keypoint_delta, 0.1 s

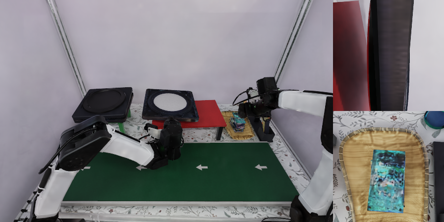R 384 519 651, -2 78 63, 100 0 3, 80. L 7 484 570, -1 2 100, 10 -100 2, 21. Camera 667, -1 60 80, 100 2 0

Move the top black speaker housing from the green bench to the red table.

R500500500504500500495500500 L521502494491513499499472501
